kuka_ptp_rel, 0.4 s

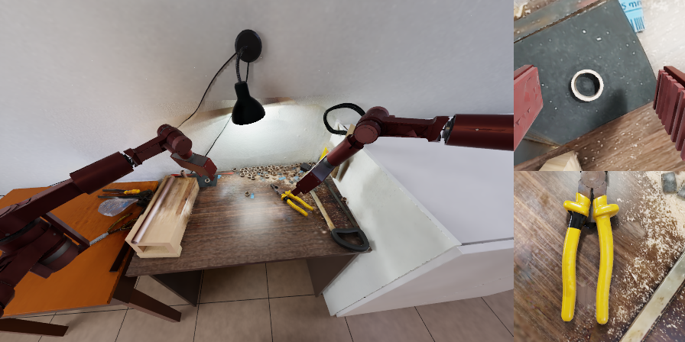R joints 42 67 -24 -79 104 51 5, 693 -166 116, 28 30 -91, 72 -69 0, 92. L joints -16 74 -13 -59 -69 73 -18, 819 233 49, 30 -14 -94, -42 -91 0, 54. Base. Camera 258 -2 605, 72 1 -69, -1 -100 -2

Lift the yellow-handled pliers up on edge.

L: PTP_REL {A1 -1.29, A2 -0.68, A3 -0.69, A4 -2.44, A5 -0.29, A6 2.22, A7 -1.35}
L: GRIP(64.2)
